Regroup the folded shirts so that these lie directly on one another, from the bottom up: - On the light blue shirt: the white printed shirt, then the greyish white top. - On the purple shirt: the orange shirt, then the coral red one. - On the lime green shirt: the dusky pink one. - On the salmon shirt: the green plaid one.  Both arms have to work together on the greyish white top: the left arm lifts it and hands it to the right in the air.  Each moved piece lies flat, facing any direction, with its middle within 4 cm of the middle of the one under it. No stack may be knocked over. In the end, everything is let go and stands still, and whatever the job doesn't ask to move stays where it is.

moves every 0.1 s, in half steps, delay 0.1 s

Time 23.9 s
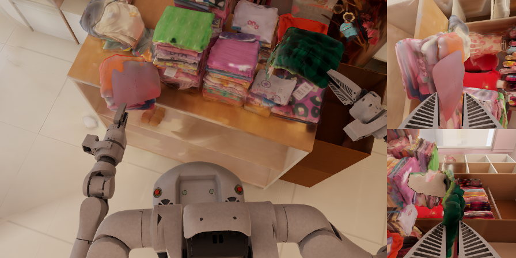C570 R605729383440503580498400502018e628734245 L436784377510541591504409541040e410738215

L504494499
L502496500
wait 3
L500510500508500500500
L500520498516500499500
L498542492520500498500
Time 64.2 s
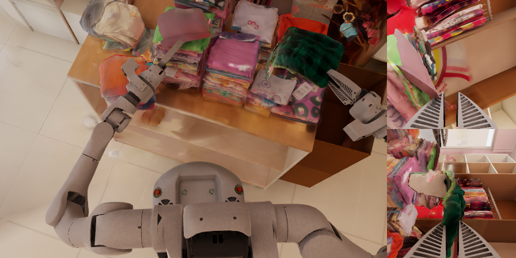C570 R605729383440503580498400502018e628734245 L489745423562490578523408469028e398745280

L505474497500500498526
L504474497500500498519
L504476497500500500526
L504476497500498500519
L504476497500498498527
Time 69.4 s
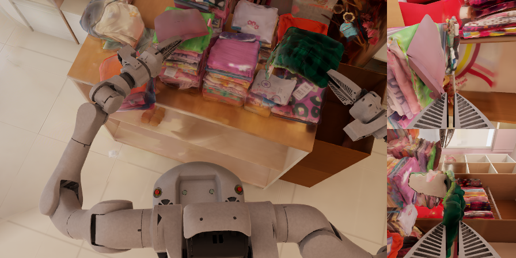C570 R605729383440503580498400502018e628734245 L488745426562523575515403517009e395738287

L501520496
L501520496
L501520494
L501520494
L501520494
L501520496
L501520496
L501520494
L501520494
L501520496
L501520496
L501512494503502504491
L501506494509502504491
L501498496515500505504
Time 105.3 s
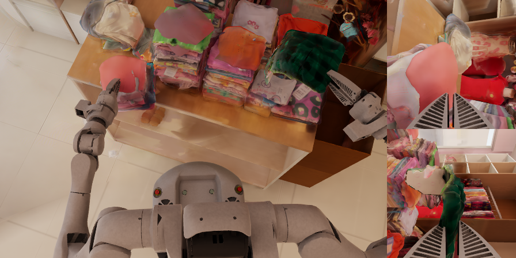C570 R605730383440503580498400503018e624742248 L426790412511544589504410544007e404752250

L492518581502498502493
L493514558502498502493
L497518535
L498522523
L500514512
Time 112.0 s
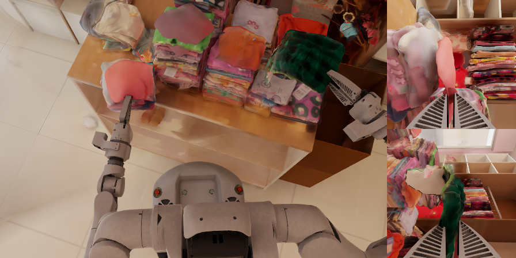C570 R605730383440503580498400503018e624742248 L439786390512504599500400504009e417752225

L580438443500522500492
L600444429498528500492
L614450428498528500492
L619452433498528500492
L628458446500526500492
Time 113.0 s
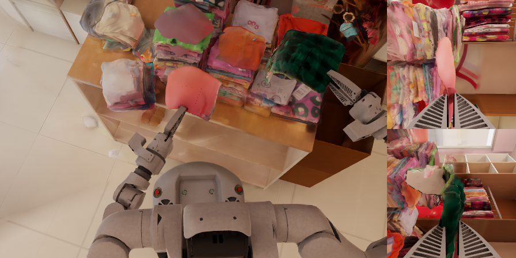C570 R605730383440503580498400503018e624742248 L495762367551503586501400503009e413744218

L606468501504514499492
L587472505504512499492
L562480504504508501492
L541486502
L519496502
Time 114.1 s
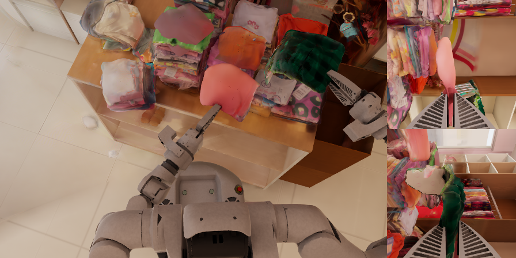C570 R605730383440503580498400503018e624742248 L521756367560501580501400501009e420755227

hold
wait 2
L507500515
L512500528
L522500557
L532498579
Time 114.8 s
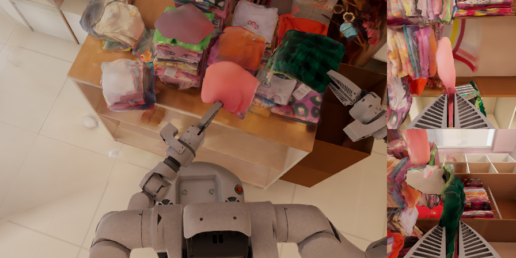C570 R605730383440503580498400503018e624742248 L524757372560502580501400502008e424760235

L538494609
L544492626
L542488634
L540486635
L536488627
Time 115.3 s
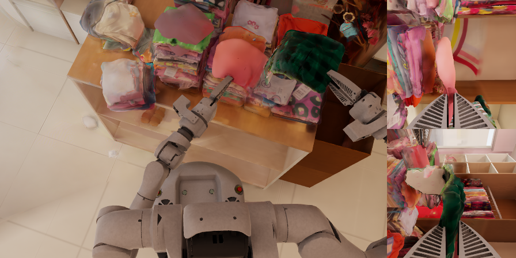C570 R605730383440503580498400503018e624742248 L533758398560503580502400502008e433770258

L536490617500498498492
L524504589496498501492e537498580
L509518565495500503492
L499538537487500509492
L495548517482500512492
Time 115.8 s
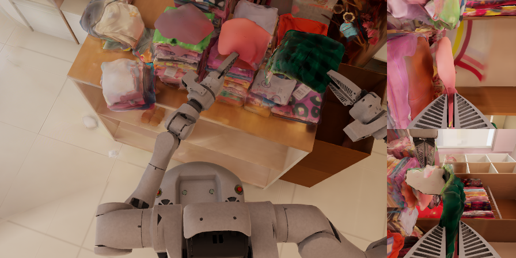C570 R605730383440503580498400503018e624742248 L539761420559507581504400506008e442770280

L495534507484500511492
L497520505486500509492
L498500502487500507514
L500490502489500506500
L500484502489500506521
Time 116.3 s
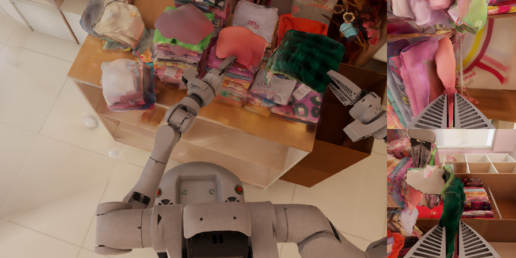C570 R605730383440503580498400503018e624742248 L538769422557524579514403519014e443769285

L502482502487502509511
L504482501489502506518
L504482501491500506514
L504488499495500503508
L504490501
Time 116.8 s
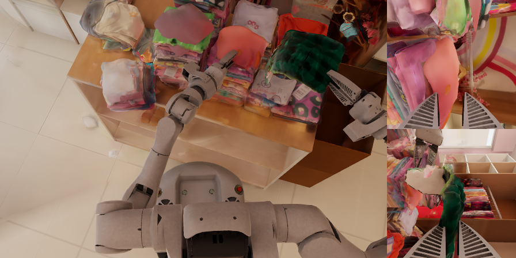C570 R605730383440503580498400503018e624742248 L538766422555536576521407528041e445768291

hold
hold
hold
hold
hold
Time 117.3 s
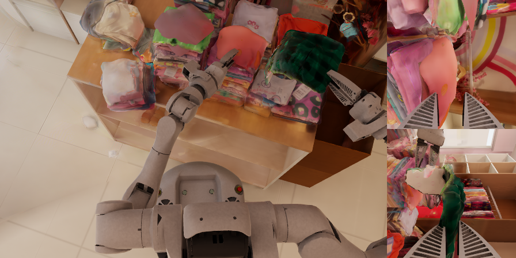C570 R605730383440503580498400503018e624742248 L538765422555536576521407528042e445768291

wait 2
L491502486
L482502473
L460502453
L448502435500498500500
L426500419502492500500
L408498408504488497500
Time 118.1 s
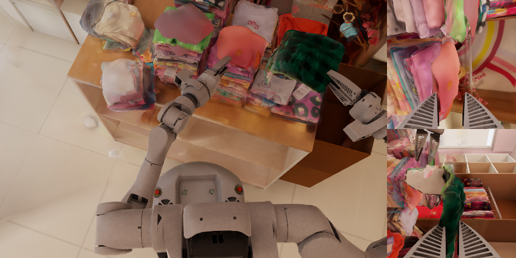C570 R605730383440503580498400503018e624742248 L529764412554535577520406528042e440769280

L387502407504482497500e440494355
L379506406504480497500
L368516421500480500500
L365526436498482500500
L366530454496484501493
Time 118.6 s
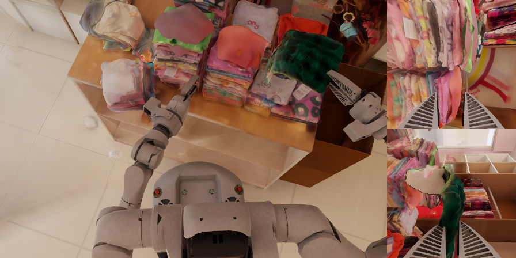C570 R605730383440503580498400503018e624742248 L495763392540530587512405527042e427765245

L368534463492484502493
L370534473493484504492
L369532480493484504500
L370534481493484504494
L368536482493484504500
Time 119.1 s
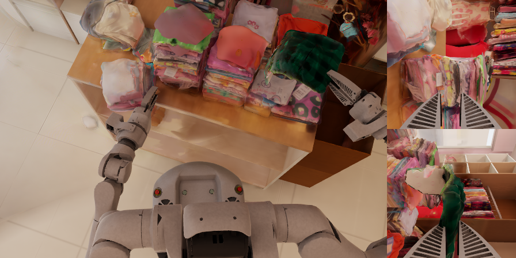C570 R605730383440503580498400503018e624742248 L458770386525536590509407534029e419754227

L368536482492484502494
L370534483492486502500
L389528486492488502500
L406524488495490503500
L435518493496492503500
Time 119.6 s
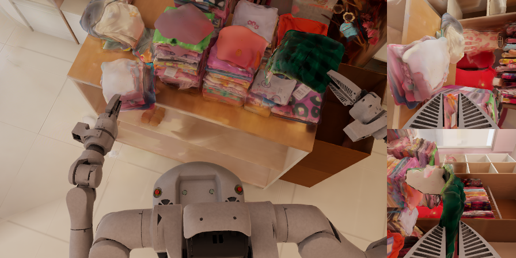C570 R605730383440503580498400503018e624742248 L429777383513541590505409540024e416748220

L458512494
L481504496e489488496
L495502497
hold
hold
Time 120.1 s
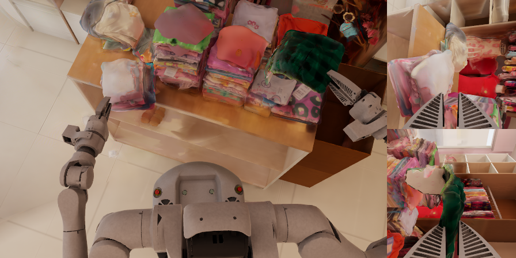C570 R605730383440503580498400503018e624742248 L422779382511542590505409542024e414746220

hold
L498504513500498500495
L499510525500498500495
L500518551498500502494
L500526569
L498528592500500502493
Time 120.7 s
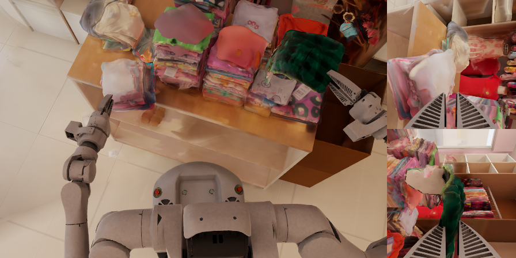C570 R605730383440503580498400503018e624742248 L422783389511543590504410543016e413749227

L497534605500500502494
L494532613500498502495
L495528615
L494520601
L493518587
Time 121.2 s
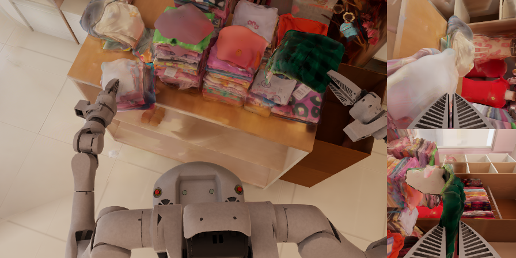C570 R605730383440503580498400503018e624742248 L424794413511544589503410544005e409757250

L494518562501500504495
L497516544501500504495
L499518527
L502520518
L502512510
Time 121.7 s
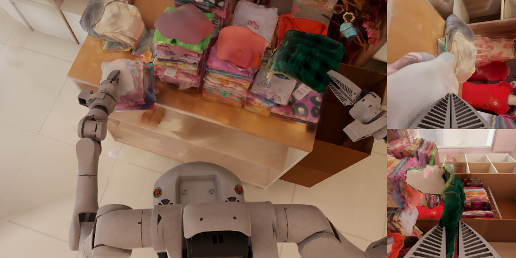C570 R605730383440503580498400503018e624742248 L423799425509544589504410544000e410758263

L503504504
L513502493
L521502483
L528502476
L527504474
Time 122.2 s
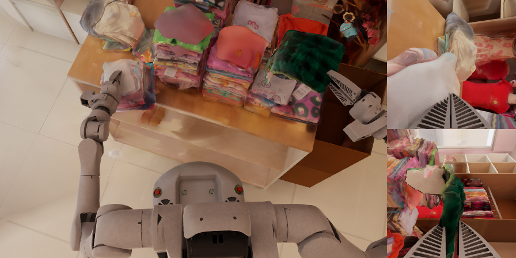C570 R605730383440503580498400503018e624742248 L425800424510543590504410543000e411759262

L529504474
L529504472
L527504474
L524504477
L514490481
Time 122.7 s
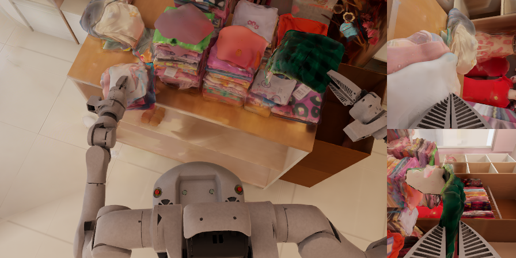C570 R605730383440503580498400503018e624742248 L432800418510544590504410543000e413760255

L505474483
L494468469500500500514
L494472452502500500507
L494486422502502500513
L492494400502502500508
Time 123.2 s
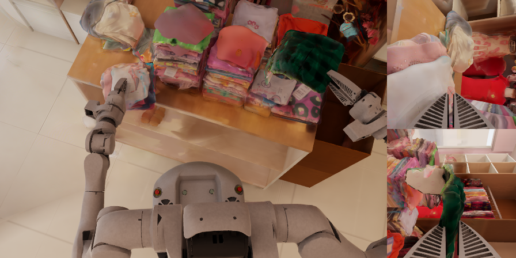C570 R605730383440503580498400503018e624742248 L431793410509543590504410542008e413758247

L495502385500502500518
L496504378500502500514
L495506385500502500517
L497506393500502498511
L500506420498500498510
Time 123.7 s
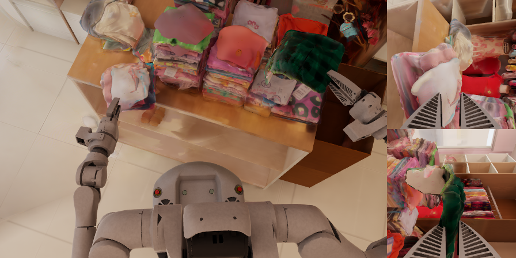C570 R605730383440503580498400503018e624742248 L427791384509540591505408540033e415748222

L503506444498500498506
L503500473
L504502489
L506498499
L504496499
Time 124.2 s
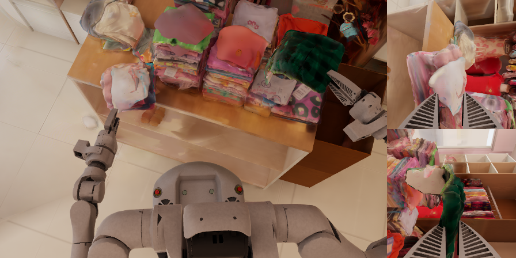C570 R605730383440503580498400503018e624742248 L426792375509541591504409541040e417742212

L504496499
L504498499
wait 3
L500508502506500501500
L501516504512500500500
L498534500516500499500
L498538500522500498500
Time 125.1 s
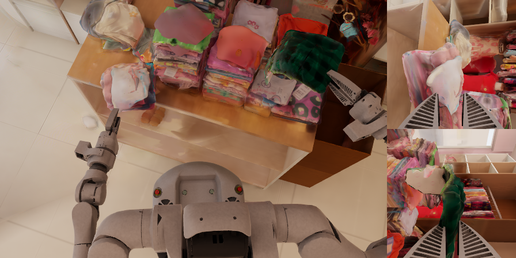C570 R605730383440503580498400503018e624742248 L427793375510534593503406534040e419743212

L498542502524500497500
L499544504524500499500
L500536520518500500500
L501526536512500500500
L504510550508500500500
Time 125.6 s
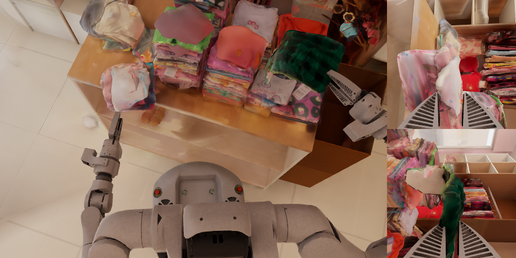C570 R606730383440503580498400503018e624742248 L427802378511515598501401515040e422749217

L506504558
L504500552
L500502541502500502500
L498504523
L498502511
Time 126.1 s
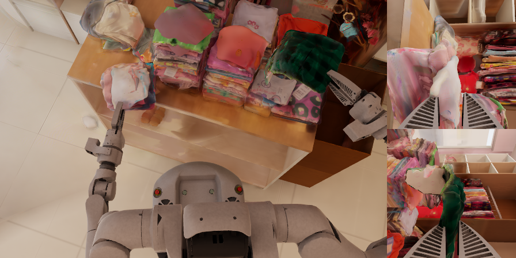C570 R606730383440503580498400503018e624742248 L428802388511512599500401512040e422755226

L500498502504500501460
L500494500506500501460
L500500500504500501480
L502502502502500502491
L504504501500500500491
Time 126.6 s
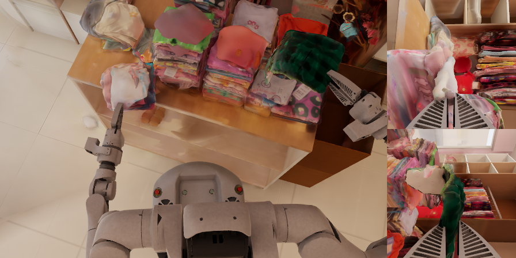C570 R606730383440503580498400503018e624742248 L428801389511508599500400508009e422756227

L502504502498500500491
L502504502
hold
hold
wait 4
L500484500502500500491
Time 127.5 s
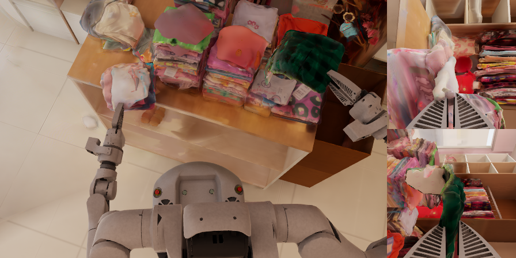C570 R606730383440503580498400503018e624742248 L429802389511509599500400509009e422756227

L500468500
R485506497 L493440497506500499491
R470510492500498500490 L491416496508500498491
R443520483500496500490 L471406496506498499491
R422528477500494500490 L450402496506494499491
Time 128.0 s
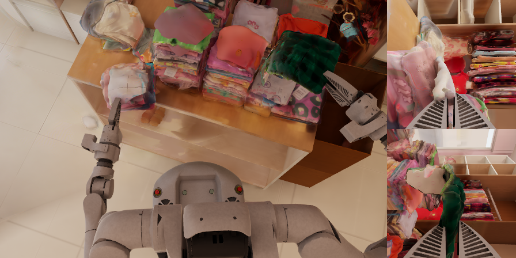C570 R599731381439503579498400502018e621744245 L425785389510505599501400505009e421753223

R394534468498490500490e467520456 L426404499506492499491
R374536464498490500490e458522451 L404406501504490499491
R363540458500490500490 L400406502502492500491
R361538457500490502490 L405406503504492499491
R361534459500488502490 L421420504504494499491
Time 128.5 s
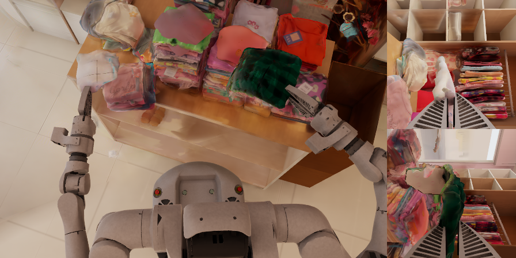C570 R567742372431504573497400503018e610750236 L401761389500501600500400501009e416748220

R361534459500488502490 L433432503502494500491
R360532463500490502490 L456450503
R359530467502490502490 L468464502502498500491
R359532478502492502490 L484480501
R359528490503492504490 L496492501
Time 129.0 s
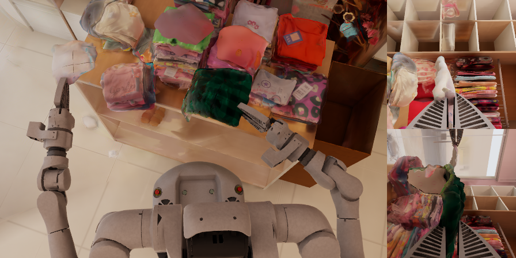C570 R534752363424505565496400503018e596757230 L390751390497500600500400500009e412745221

R364524505503492504490
R369524516502494502490 L500496500
R371526530502494502490 L500496500
R373526540502494502490 L500496500
R378530553
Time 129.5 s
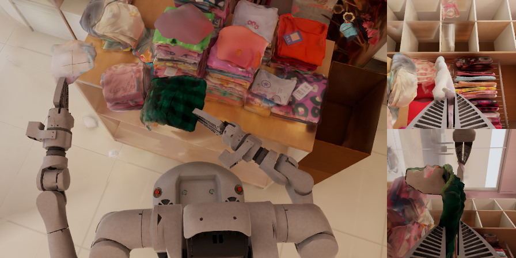C570 R497762364419504559497400503018e579765235 L390751390497500600500400500009e412745221

R379526559502498502490
R380524563502496502490e448526578
R380524563e452522583
R399522557502498502490
R414514550502498502490
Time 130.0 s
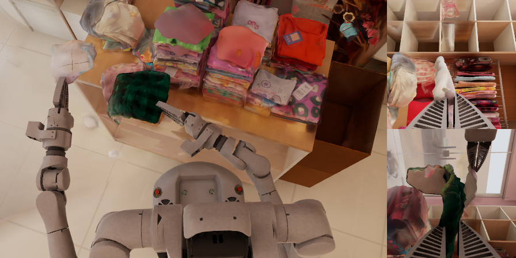C570 R466773376417505556497400503018e565771250 L389750390497500600500400500009e412745221

R439506539
R457500527502498502490
R478498515
R493494506
R496494501
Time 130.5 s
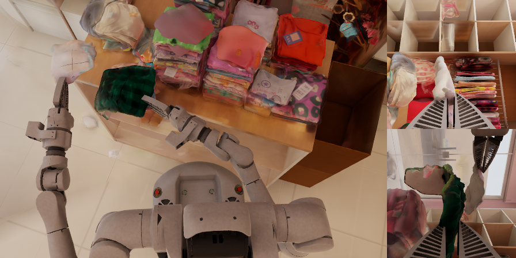C570 R454776382416504555497400502018e558772260 L390750390497500600500400500009e412745221

R496494501
R496494501
R496494501
R498496500
hold
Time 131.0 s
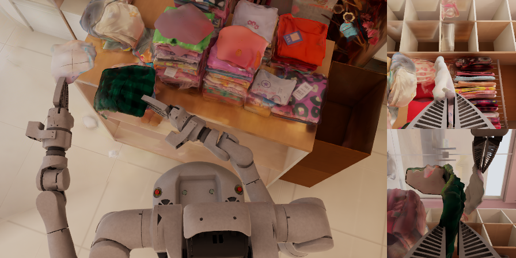C570 R454775382416504554497400502018e558772260 L390750390497500600500400500009e412745221

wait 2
R497504513
R491508524
R483516548
R479522566
R474526583
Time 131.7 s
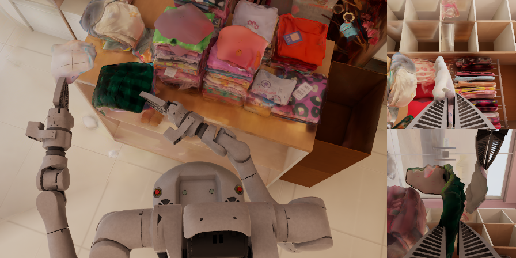C570 R452778388416504554497400502018e556772266 L390750390497500600500400500009e412745221

R471530588
R477538568500500498490
R482546544497500495490
R490552520491500486490
R496548509488502480490
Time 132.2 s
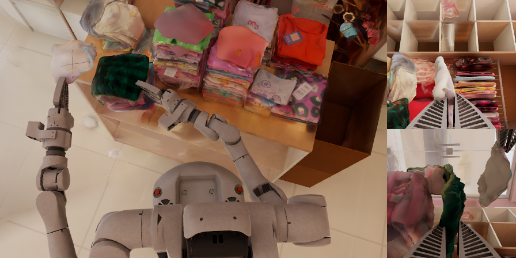C570 R446788404416508554494400504018e551770282 L390750390497500600500400500009e412745221

R499532504489502484490
R498516502491500487490
R500504502491500487509
R500492502491500487500
R502486502489500486521
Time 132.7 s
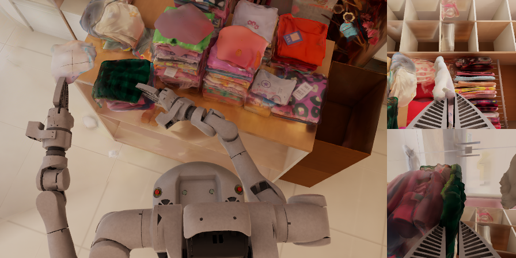C570 R445795404419525553479403513018e549769284 L390750390497500600500400500009e412745221

R502486502486500482520
R500484502489500484527
R501482504491500487518
R503490504494500493509
R503492505e507500507
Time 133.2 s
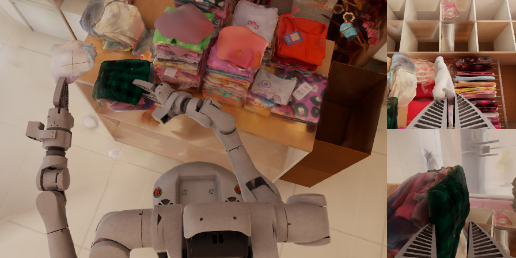C570 R445793404423540550466408522053e545767286 L390750390497500600500400500009e412745221

R505500503e511502504
R506504501
R504504499
R502504500
R502504500
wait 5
R511500492
